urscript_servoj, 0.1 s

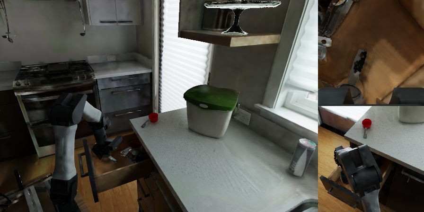R joints 40 111 65 -44 9 102, 246 226 -101, 9 -12 -99, -89 -46 -2, 18. Camera -56 -581 603, 61 66 -44, 74 -67 1
servoj([0.6933, 1.9366, 1.1259, -0.7717, 0.1529, 1.7882])
rq_move(192)

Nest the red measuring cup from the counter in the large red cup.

servoj([0.6612, 1.8880, 1.3101, -0.8441, 0.2286, 1.6348])
